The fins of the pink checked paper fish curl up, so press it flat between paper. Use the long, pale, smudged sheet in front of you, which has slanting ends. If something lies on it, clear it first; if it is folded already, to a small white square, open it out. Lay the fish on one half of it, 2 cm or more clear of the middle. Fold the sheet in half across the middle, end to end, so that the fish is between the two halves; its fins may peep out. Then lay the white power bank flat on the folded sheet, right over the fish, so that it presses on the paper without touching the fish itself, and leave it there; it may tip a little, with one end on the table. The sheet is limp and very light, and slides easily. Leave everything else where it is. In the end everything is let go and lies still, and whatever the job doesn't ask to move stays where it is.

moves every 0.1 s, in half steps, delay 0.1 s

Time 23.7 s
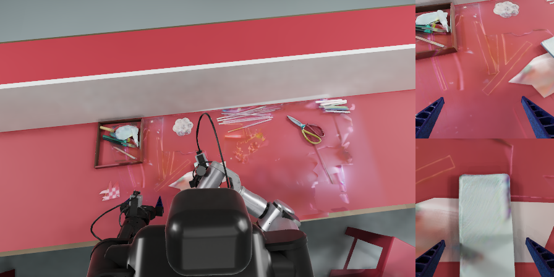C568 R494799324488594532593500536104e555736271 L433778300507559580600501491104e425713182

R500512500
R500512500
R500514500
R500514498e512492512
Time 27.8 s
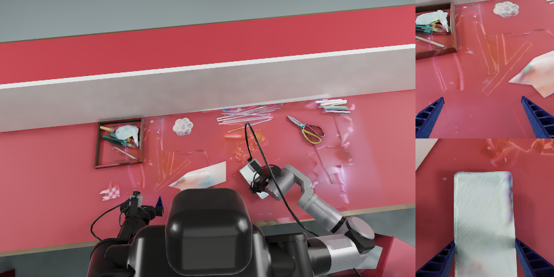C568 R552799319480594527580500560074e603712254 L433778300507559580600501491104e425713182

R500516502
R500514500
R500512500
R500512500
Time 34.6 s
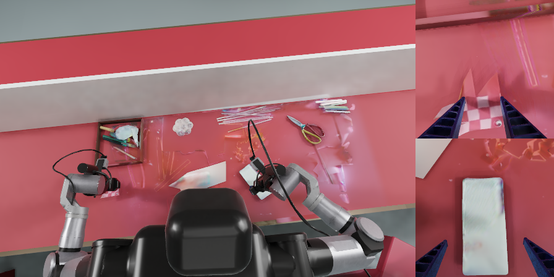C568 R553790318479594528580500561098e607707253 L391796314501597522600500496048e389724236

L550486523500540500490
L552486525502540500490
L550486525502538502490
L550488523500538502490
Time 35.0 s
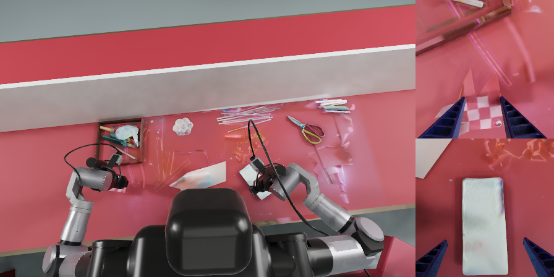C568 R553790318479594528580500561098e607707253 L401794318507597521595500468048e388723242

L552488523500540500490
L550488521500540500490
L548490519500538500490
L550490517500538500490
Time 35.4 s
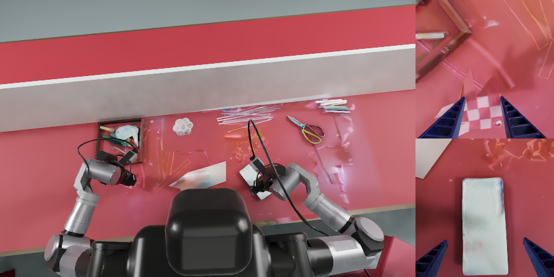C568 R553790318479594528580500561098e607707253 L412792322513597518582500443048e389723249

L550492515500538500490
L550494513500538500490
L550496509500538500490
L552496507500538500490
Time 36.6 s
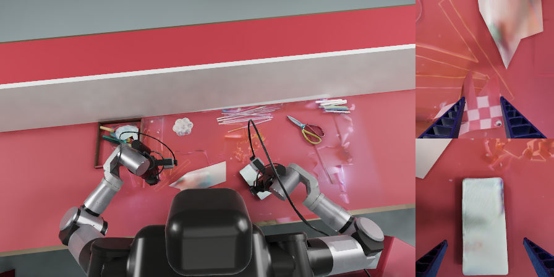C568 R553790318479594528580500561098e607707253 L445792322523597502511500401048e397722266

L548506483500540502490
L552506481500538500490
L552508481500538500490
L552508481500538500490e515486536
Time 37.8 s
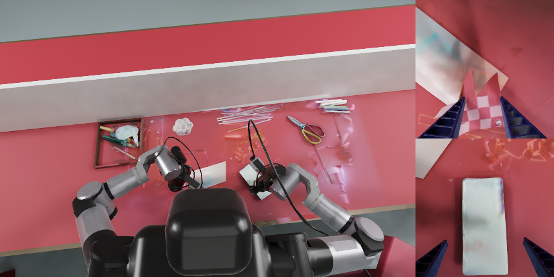C568 R553790318479594528580500561098e607707253 L471798313519597487444500417048e407717283

L502518500e502482518
L498516502
L494512502
L498510502
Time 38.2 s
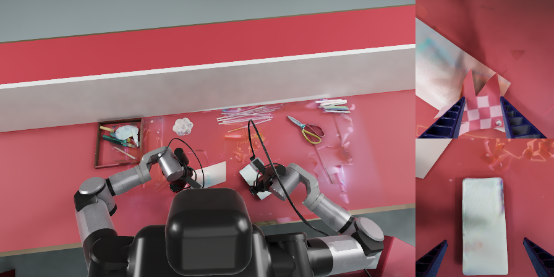C568 R553790318479594528580500561098e607707253 L472801312519597487443500418048e408714286

L500512502e500480516
L500512500e500476520
L492510504
L496506502
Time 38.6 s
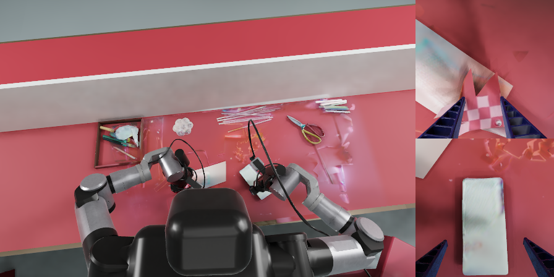C568 R553790318479594528580500561098e607707253 L472803312519597487443500418048e408712288

hold
Le498488508
Le498488508
L494500502
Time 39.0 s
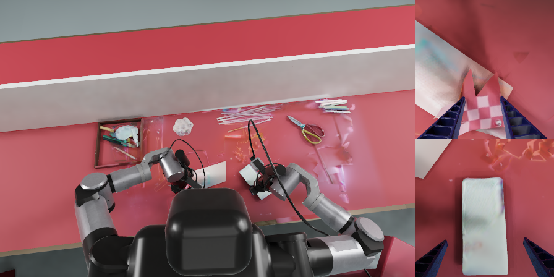C568 R553790318479594528580500561098e607707253 L472804312519597487443500418048e408711289

L498500500
hold
hold
hold
hold
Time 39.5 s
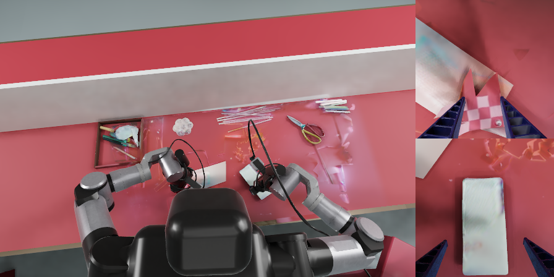C568 R553790318479594528580500561098e607707253 L472804313519597487443500418048e408711289

hold
L500500500500500500516
L500500500500500500516
L500500500500500500511
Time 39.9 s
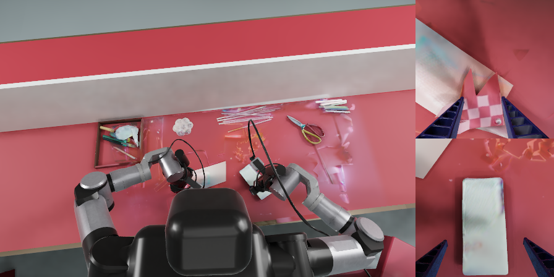C568 R553790318479594528580500561098e607707253 L472804312519597487443500418061e408711289

hold
hold
hold
hold
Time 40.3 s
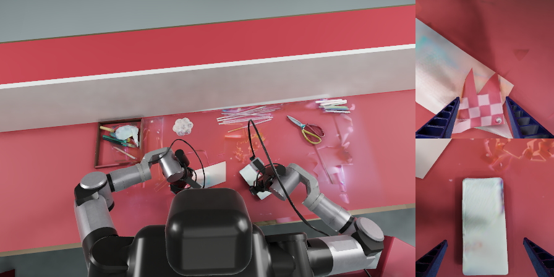C568 R553790318479594528580500561098e607707253 L472804312519597487443500418062e407710289

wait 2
L492470500
L486442502500498500500
L488438508502496498500
L472456502502484494500
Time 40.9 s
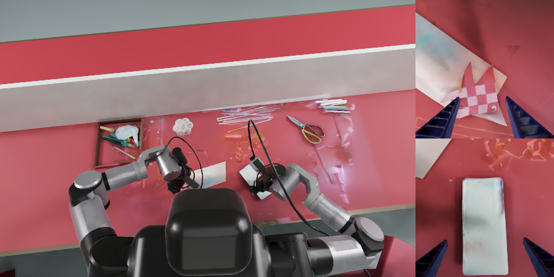C568 R553790318479594528580500561098e607707253 L469795313519597487445500417062e402706288

L452468497500472490500e434462473
L440476491498468488500e425460461
L436478491498470490500
R472504510500514500486 L438480491498468490500
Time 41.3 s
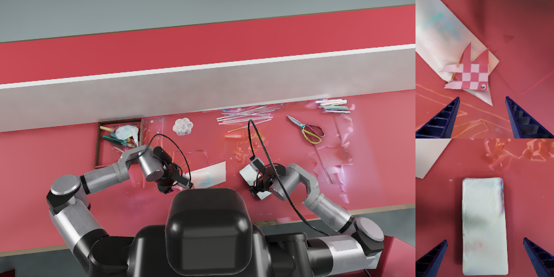C568 R553790318479594528580500561098e605709254 L458789312529595492464503407062e390699282

R444510521502528500486 L442480495500468490500
R448506515504518502492 L462486495500480494500
R452508515504520502484 L462486495500482494500
R444512523504530502485 L452482495498474490500
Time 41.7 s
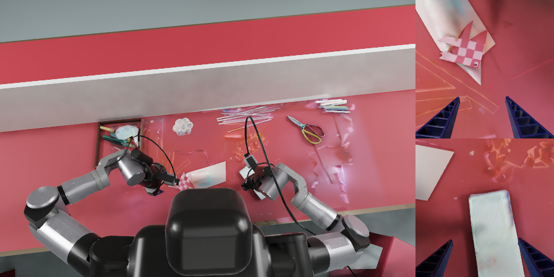C568 R544792322485593533589498545078e599717257 L449785311536593498482504402062e380693272

R450508515502518502492 L458490497498480494500
R456508515502520500485 L460488497500480494500
R446512523502530500485 L452480495500474490500
R450510515500518502491 L456488497500480494500
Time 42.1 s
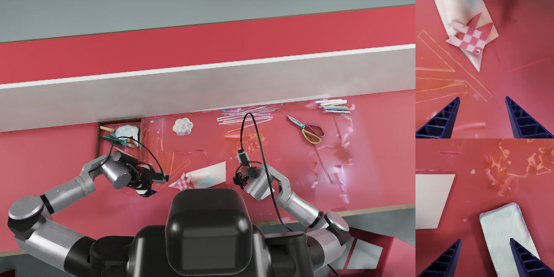C568 R533794326490592538596499527056e588726260 L438782311541591504501504400062e375686265

R456510517502520502484 L460488497500480494500
R448512523504530500485 L450482495498474492500
R452510513502520502492 L456490495498480496500
R460508513502518500485 L462492497500482496500
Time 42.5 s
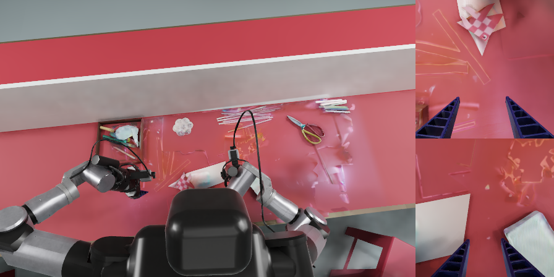C568 R523795330495591541599500512041e575732264 L430779310544589509516503401062e371679257

R462510517502522500485 L462488497500480494500
R452508515502518502492 L458488497500482494500
R478508508500512500500 L474494498500488496500
R490504502 L474496498500488498500
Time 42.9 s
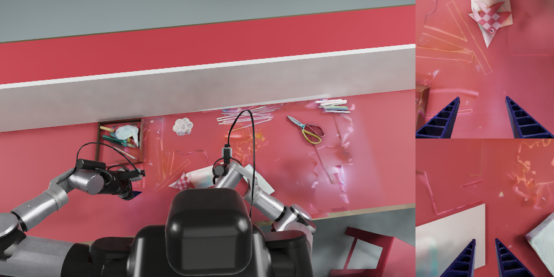C568 R516797332499591542600501499027e567735266 L423777309546587515527502404062e369673252

L478492498500488496500
L476494498500490498500
L480496500500492498500e498500484
L484498500500494498500e498504484
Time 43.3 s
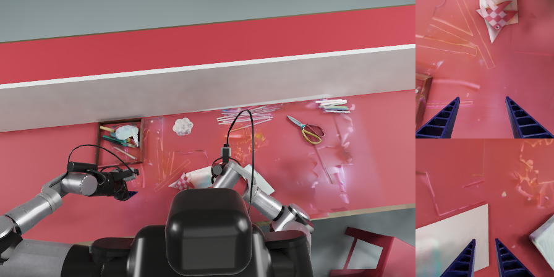C568 R516797332500591542600500499027e566735267 L419775309547586518534501406062e369671250

L488498498498494498500
L488498498498494500500
L486498500500494500500
L488498500
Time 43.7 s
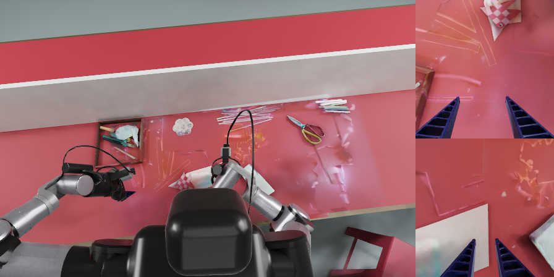C568 R516797332500591542600500499027e566735267 L417774309547586520538500408062e369670248

L490498500500496500500
L494500500
Le498508494
hold
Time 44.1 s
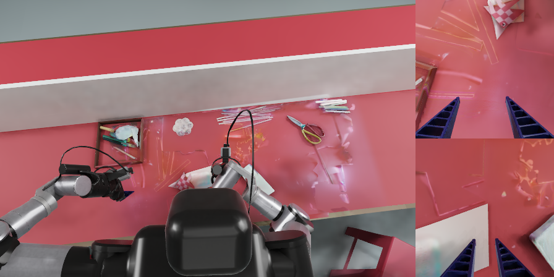C568 R516797332500591542600500499027e566735267 L416774309547586521540500408062e369670248

hold
hold
hold
hold
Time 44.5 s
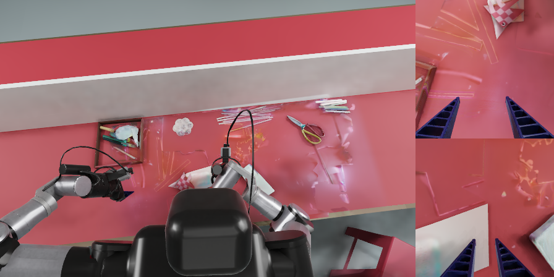C568 R516797332500591542600500499027e566735267 L416774309547586521540500408062e369670247

hold
hold
hold
R500512502
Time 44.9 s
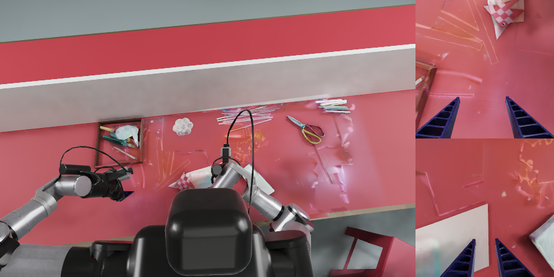C568 R516797332500591542600500499027e566735267 L416774309547586521540500408062e369670247

R500522504
R500524502
R500520500
R500516498
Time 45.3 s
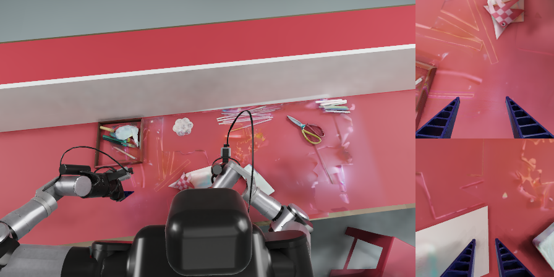C568 R516801334500591542600500498027e565735267 L416774309547586521540500408062e369670247

R500514498
R498514498
R500514500
R500514500
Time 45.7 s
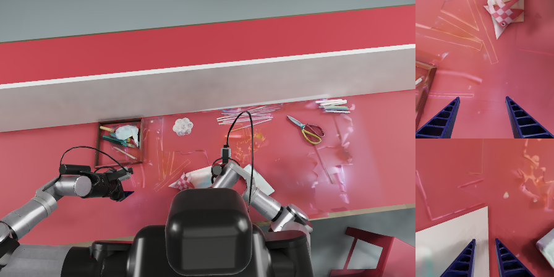C568 R516803334500591542600501498027e565735266 L416774309547586521540500408062e369670247

R500510500
R498506498500500498474
R498502498500500500474
R498502498500500500487
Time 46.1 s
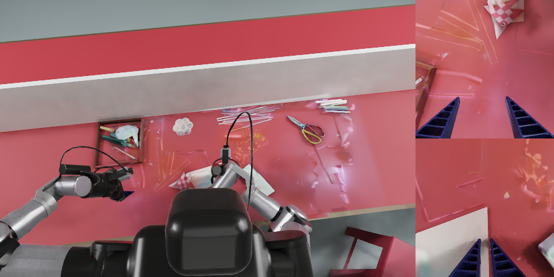C568 R516804334501591542600500498009e565736266 L416774309547586521540500408062e369670247

R500500498500500500492
R500500498500500500492
R500502498500498500492
hold
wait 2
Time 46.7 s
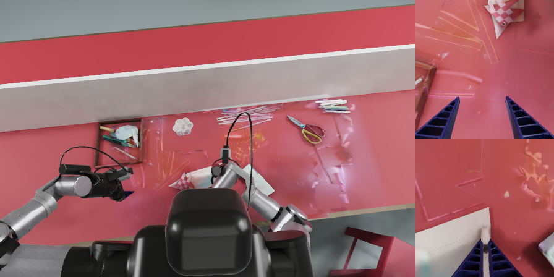C568 R516805334501591542600500499009e566736265 L416774309547586521540500408062e369670247

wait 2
R494464496512498504492
R488428490524496508492
R472416484528492512492
R462420483526488512492
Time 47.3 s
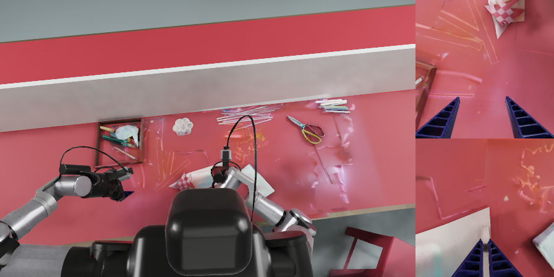C568 R514793333496584554600504502009e569736262 L416774309547586521540500408062e369670247

R452428479524482512492
R444432477522478512492
R440448473516476512493
R438460475512474510493e504502482
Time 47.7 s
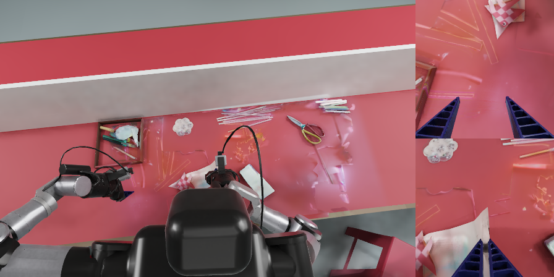C568 R503780328480573565598511518008e573736257 L416774309547586521540500408062e369670247

R456474483508480506493e500504486
R450482481506480508493
R440484479504474510493
R452490481502480506493
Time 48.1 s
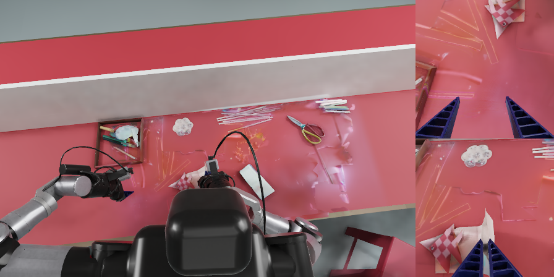C568 R491776323464569563592516535008e573736256 L416774309547586521540500408062e369670247

R452496487500480504493
R436504479496474506493
R452504487496480504493
R456514487494480502493
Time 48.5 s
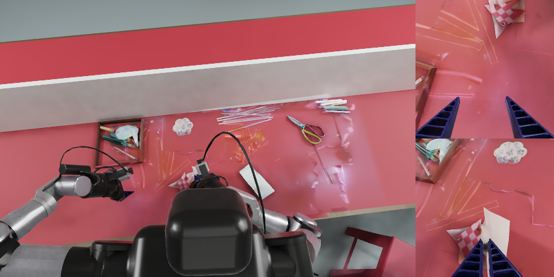C568 R481775319453569555585520548008e572735260 L416774309547586521540500408062e369670247

R444524483490476500493
R454522489492482500493
R460530493490484498492e472502522
R454544487484482496493
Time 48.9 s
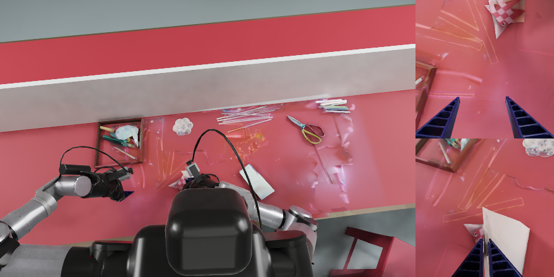C568 R470781315445572542577524559008e568735266 L416774309547586521540500408062e369670247

R462534495486486498493
R470540496486488496493
R472550494484490494493
R474548496486492492493
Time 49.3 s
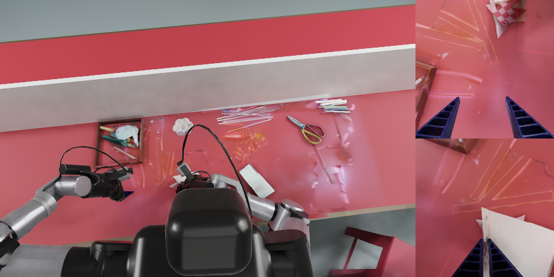C568 R463789313443577527571530564008e562734271 L416774309547586521540500408062e369670247

R488528500492496494493
R492524502494498496493
R492528500492498496492
R494528500492498496492
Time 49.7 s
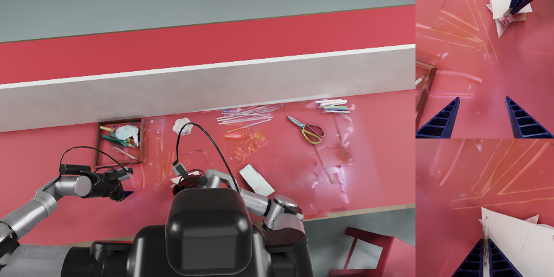C568 R460795312445581521570532564009e557734274 L416774309547586521540500408062e369670247

R496522502494498496492
R496518502494498498492e492488522
R496514502e496488522
R500514504498500496492
